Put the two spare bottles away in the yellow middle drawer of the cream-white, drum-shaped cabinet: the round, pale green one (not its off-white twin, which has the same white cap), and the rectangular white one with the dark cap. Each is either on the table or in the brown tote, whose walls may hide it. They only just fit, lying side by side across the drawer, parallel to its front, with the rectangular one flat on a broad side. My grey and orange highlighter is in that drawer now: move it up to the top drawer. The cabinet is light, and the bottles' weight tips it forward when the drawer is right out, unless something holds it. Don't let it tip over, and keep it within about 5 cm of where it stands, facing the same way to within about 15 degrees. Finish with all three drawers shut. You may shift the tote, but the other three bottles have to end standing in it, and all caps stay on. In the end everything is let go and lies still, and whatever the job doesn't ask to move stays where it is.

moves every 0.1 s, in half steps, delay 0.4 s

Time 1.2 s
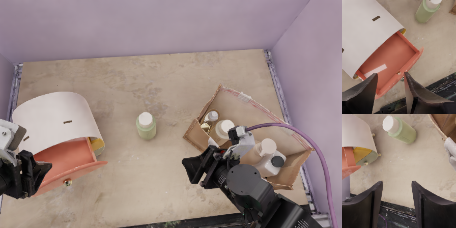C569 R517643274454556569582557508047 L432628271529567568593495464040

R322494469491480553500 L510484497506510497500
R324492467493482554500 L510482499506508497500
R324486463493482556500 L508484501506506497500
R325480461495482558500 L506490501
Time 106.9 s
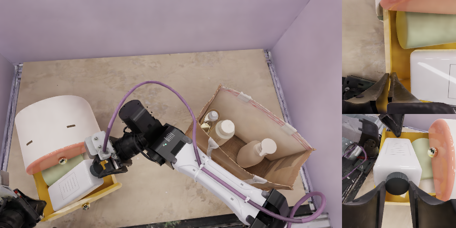C569 R456651267415526454453501588035 L415671249493581558588478541005

R500480496507498515490
R504498498502502502490
R510522499497508492490
R526564502493514469490
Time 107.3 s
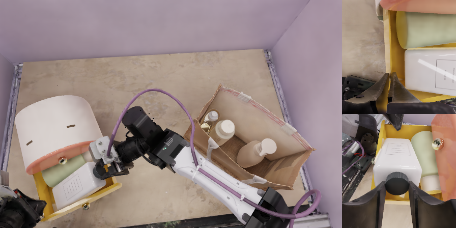C569 R456658267415526455453500588035 L415671249493581558588478541005

R542608506488522449490
R572648506489526421490
R598686504489530397490
R606674503497524391490
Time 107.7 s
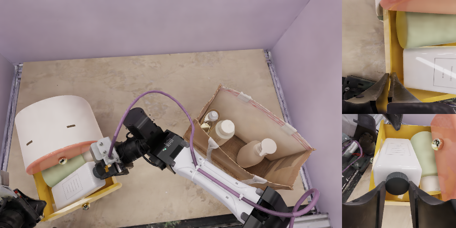C569 R456658267414525455453498588035 L415671249493581558588478541005

R606650501507516396490
R610636501511510399490
R623638498509508396490
R620628502508508402490
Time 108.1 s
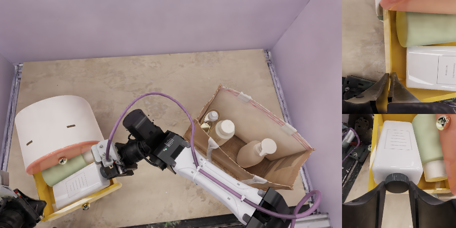C569 R460664268417538460458503591036 L415671249493581558588478541005

R620620504506510406490
R606606505501510420490
R592590508498512434490
R566562506494510455490
